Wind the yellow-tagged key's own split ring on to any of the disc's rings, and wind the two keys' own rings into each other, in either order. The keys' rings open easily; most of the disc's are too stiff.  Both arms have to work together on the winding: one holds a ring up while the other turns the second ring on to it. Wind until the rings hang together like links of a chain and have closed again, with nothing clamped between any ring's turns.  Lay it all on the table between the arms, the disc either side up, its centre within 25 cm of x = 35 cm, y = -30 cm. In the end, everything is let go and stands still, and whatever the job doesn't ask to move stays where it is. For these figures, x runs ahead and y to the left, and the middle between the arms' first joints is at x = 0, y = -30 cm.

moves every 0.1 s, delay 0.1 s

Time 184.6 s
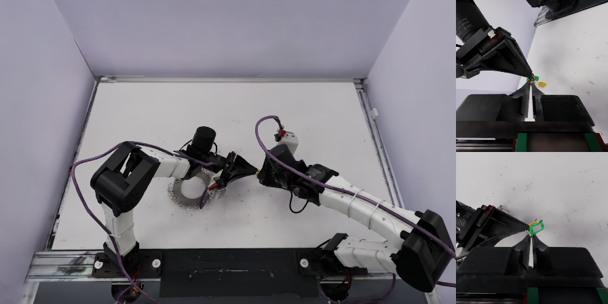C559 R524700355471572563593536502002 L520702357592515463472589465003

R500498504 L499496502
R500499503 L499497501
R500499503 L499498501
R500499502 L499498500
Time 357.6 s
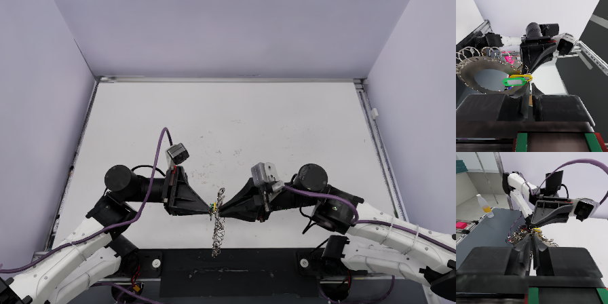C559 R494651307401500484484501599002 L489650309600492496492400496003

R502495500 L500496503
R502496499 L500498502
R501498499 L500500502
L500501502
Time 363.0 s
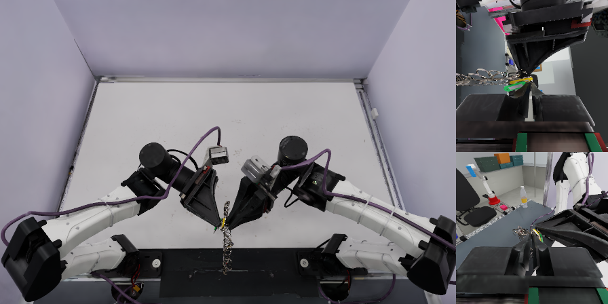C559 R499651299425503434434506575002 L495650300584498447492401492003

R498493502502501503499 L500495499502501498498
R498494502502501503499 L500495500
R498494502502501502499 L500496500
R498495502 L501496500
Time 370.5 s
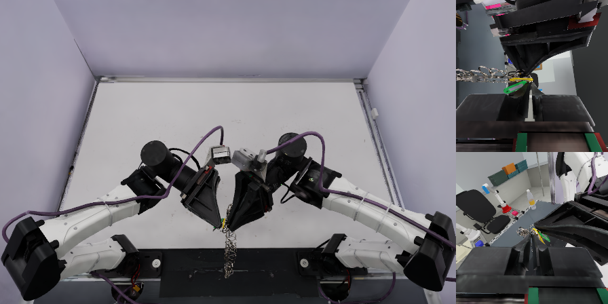C559 R499649298427502432436531570002 L495648299583498445492401491003

R499506502
R499506502
R498505504503504501499 L498500503500497499498
R498505505507508504499 L496501505500494499498
R497505507511511507499 L495502508499491499498
R497507507512513507499 L495505509498489500498
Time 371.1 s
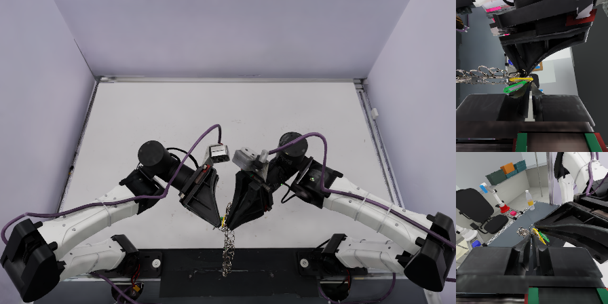C559 R499648299424502435437526573002 L494646299585497447490401489003

R497509507512513507499 L496509511496489501498
R497512506512513507499 L496513511495490503498
R497513504511512507499 L496516511494491503498
R497513504511511507499 L496517510493492504498
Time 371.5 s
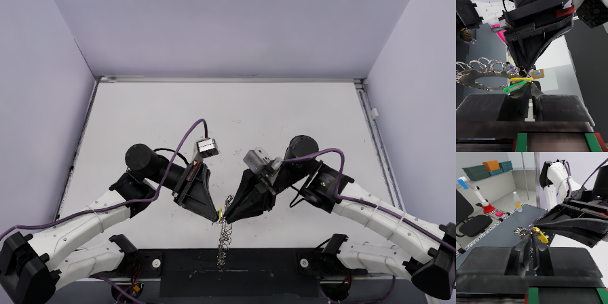C559 R498646302415502447447510584002 L493645302590494458487402486003

R498512501508508505499 L497516508493494504498
R498510501506509503499 L496515508493493503498
R498510502503511502499 L496514509493491503498
R498510502502511500499 L496514509493490503498
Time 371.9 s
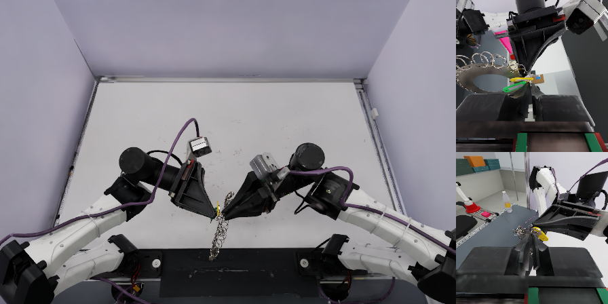C559 R497647303410500457457500590002 L492645304594493465488402487003

R499510501501507500499 L498514507493493504498
R501511499501503498499 L500515505493497505498
R501514497 L501518504493500505498
R502515495500499497499 L501519503494501505498
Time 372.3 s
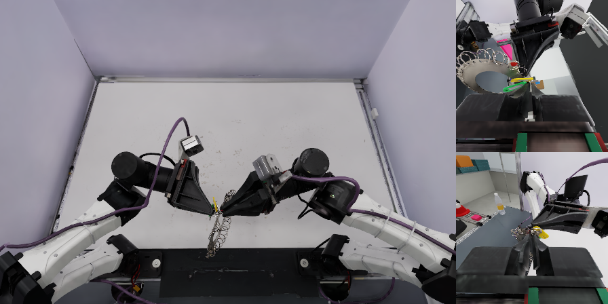C559 R496646305406498465465498594002 L491644305596491474487402487003

R502514495499499497499 L501519503494501505498
R502513495499498497499 L501517503495501505498
R502509495499498497499 L501513503496501504498
R502505495499497498499 L501510502497501503498
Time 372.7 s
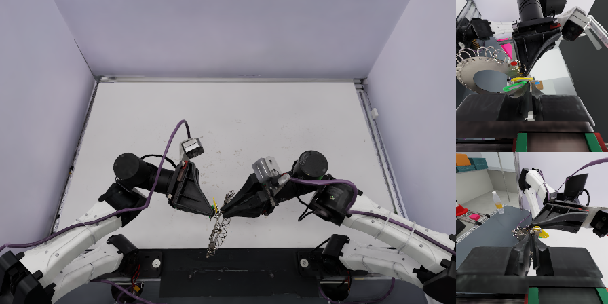C559 R496648305406500466466498594002 L491647305596492474489401490003

R502503495 L501507501498501503498
R501501495 L501505501
R501499495 L500503501
R501497495
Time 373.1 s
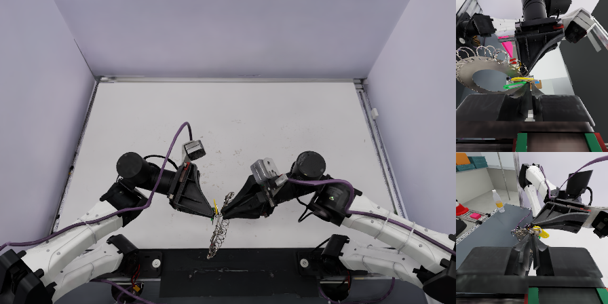C559 R496650305406502466466500594002 L491649305596494472492401492003

R501496495
R501496496
R501496496
R501496497
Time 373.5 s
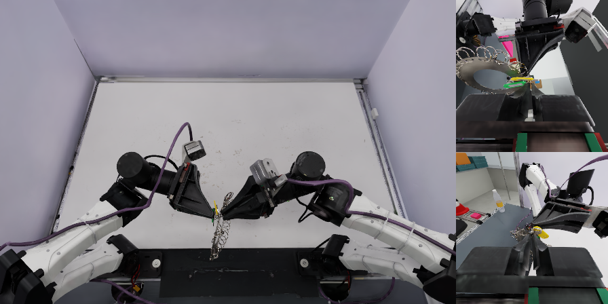C559 R496650305406502466466500594002 L491649305596494472492401492003

R501496498
R501496498
R500496499
R500496499
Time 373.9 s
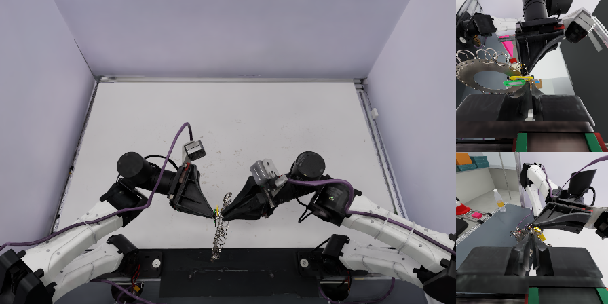C559 R496650304406502465465501594002 L491649305596495472492401492003

R500496500
R500496500
R500496500
R500496500
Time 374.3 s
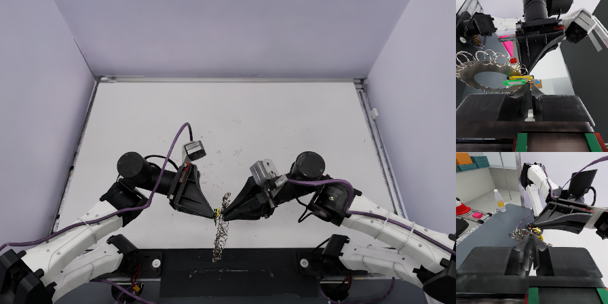C559 R496650304407502464464501593002 L491649305596495472492401492003

R500496500
R500496500
R500497500
R500497500
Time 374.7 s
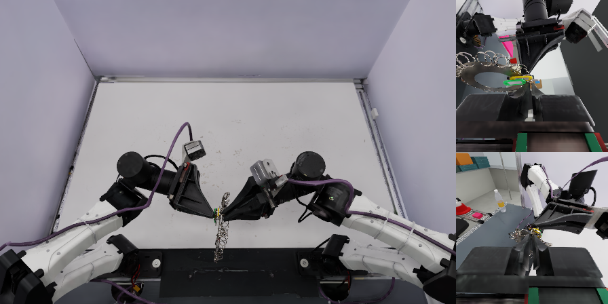C559 R496650304407501464464500593002 L491649305596495472492401492003

R500497500
R500498500
R500498500
R500498500
hold
R500498501
hold
R500498503501506501499 L500500503498494499498
R500498505500511501499 L499500506497488498498
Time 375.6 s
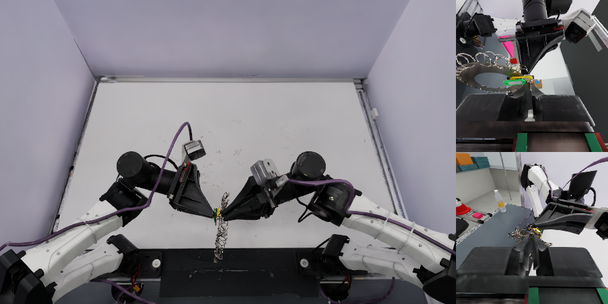C559 R496650304407501464464500593002 L491649305596494472492401491003

R500498507500515500499 L498500509495482497498
R500501510499518499499 L498503512494479497498
R499507513498520497499 L500508515491478498498
R500511514497521496499 L501511518489477499498
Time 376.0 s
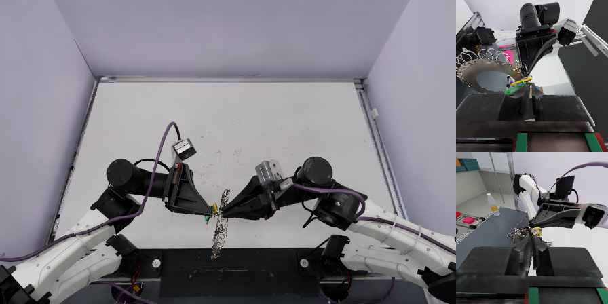C559 R496646305403498475475497597002 L489646306598490486488401489003

R500512516497522495499 L502512520489477500498
R500512517498522495499 L501512522489475500498
R500513518498522495499 L501513524489476500498
R500514519498522494499 L501514525490476500498
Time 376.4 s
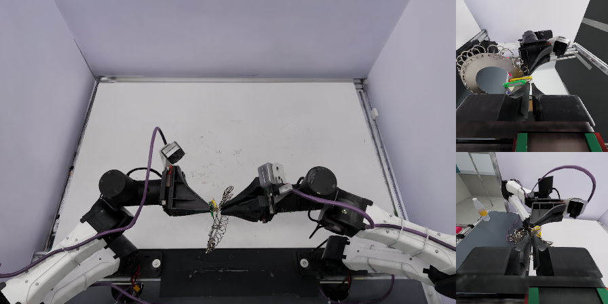C559 R495646307400497494494499600002 L489645308599487507488401493003

R500514518499519494499 L501514523492479500498
R500515519499519494499 L501513523492480500498
R500514519499519494499 L500512524493480500498
R500513517500518495499 L499511522494481499498
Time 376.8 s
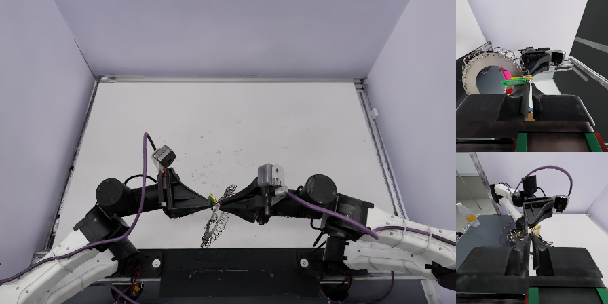C559 R495647309400498507507500600002 L489646311597487521488401496003

R500512514500514495499 L499511519496485499498
R501511511501509495499 L499510516497488500498
R501511509501506495499 L500510514498491500498
R501510507501504496499 L500509510498494500498
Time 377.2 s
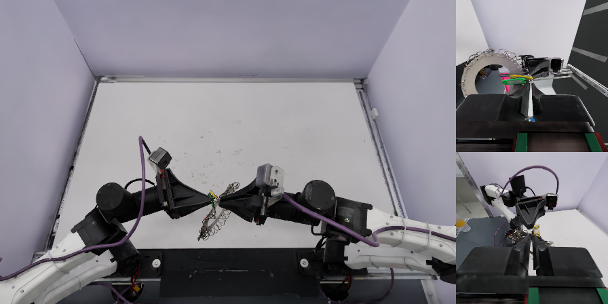C559 R495647312402499518518501598002 L489646313594488531488401498003

R501509504501503496499 L500507509499495500498
R501508502501501496499 L500507508499495500498
R500507501501501497499 L500505506500496499498
R500504500 L499503504500497499498
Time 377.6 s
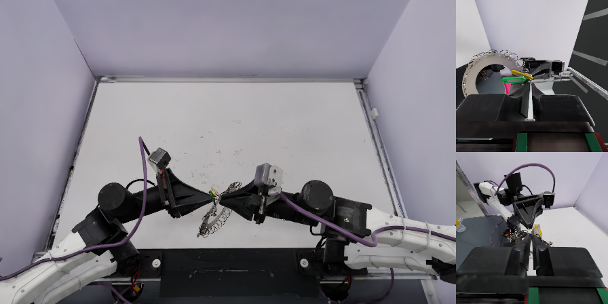C559 R495649313402502522522500598002 L489648315593489534489401500003

L499499503
R499498498 L499497501
R500497498 L500496500
R500497498 L500496500
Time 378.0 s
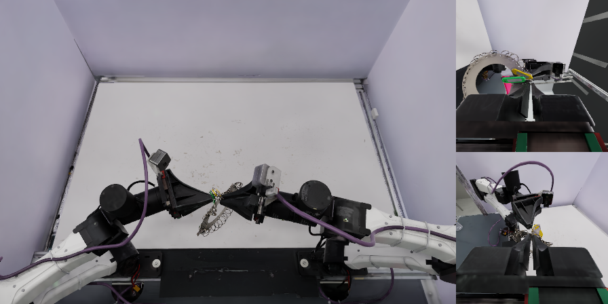C559 R495650314403504523523499597002 L489650315593490536489401500003

R500497497 L500496500
R500497497 L499496500
R500498498 L500496500
R500499498 L500497500
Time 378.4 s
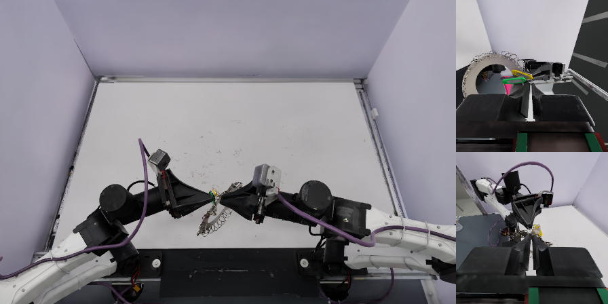C559 R495650314403503523523499597002 L489649315593489536489401500003

R500499498 L500498500
R500500498
R500500498
R500501498
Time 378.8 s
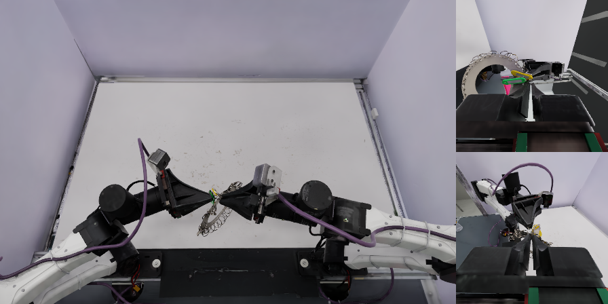C559 R495649314403502523523499597002 L489649315593488536488401499003

R500501498
hold
R500501498
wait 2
R500502498 L501500500496501500498
R500502498501498500499 L501501500491502499498
R500502497502498500499 L502502500487503499498
R500502497503497500499 L502502501484503499498
R499502497504497499499 L502502501482503500498
R499502497504497499499 L501502501481503501498
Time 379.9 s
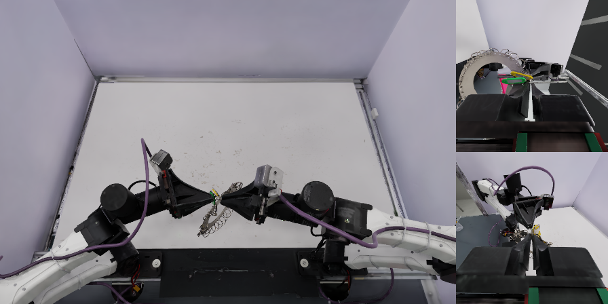C559 R495649313402502522522498598002 L489649315593490534486401507003

R498502497504496500499 L501502501480503502498
R498502497504496500499 L501502501480503503498
R498502497504497500499 L501502501484502503498
R498501498503497500499 L500500502488501502498
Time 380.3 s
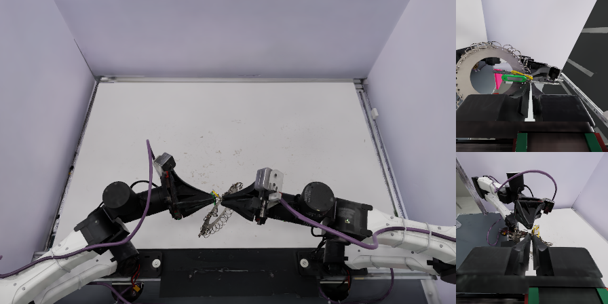C559 R496650313402502521521494598002 L490649315595495532487403521003

R497500498502497500499 L500500502492500502498
R497500498 L499499502494500502498
R497499498 L499499502495499502498
R497499498 L499499502495499502498
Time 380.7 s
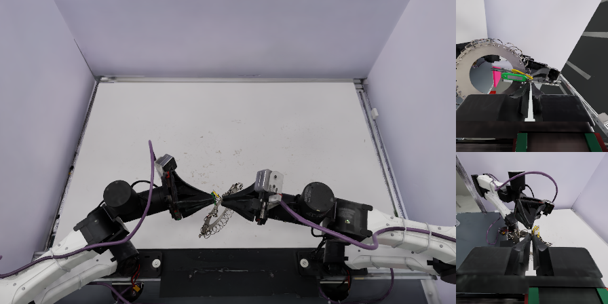C559 R496650313402502520520493598002 L490649315595497531488404526003

R497500499 L500499503496499501498
R498501499 L500500503497499501498
R498501499 L500501503
R499501498 L500502502
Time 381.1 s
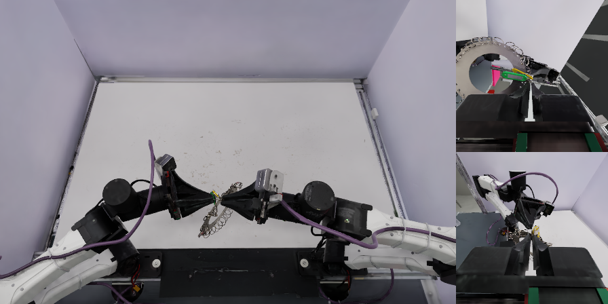C559 R495649313402501519519492598002 L490649315595499531489405529003

R499502498 L500502502
R499501498 L500502502
R499502498 L500501502
R499502498 L500501502500499500514
R499501498 L500501502500499500512
R499502498 L500501502500499500510
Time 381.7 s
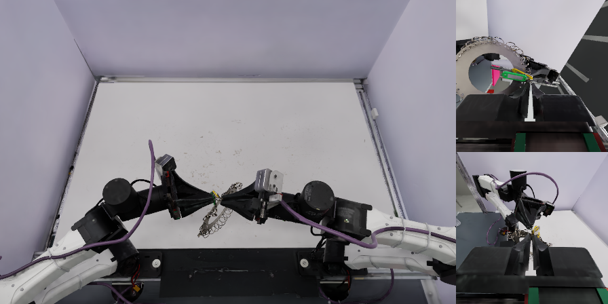C559 R495650312402501518518492598002 L490649315595499532489405530010

L501502499
R500498503 L501502498
R502496509500506501499 L501501493501504500500
R503496512500508502499 L498500490502505500500
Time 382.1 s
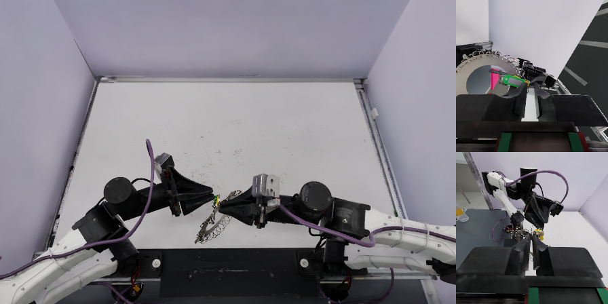C559 R494651309401503511510492599002 L490649318593500536488406531015

R503496512500508502499 L496500489502505500500
R502496512499509502499 L493501490500505501500
R501497511498509502499 L491503490498506502500
R498498511497510502499 L491506494492508505500
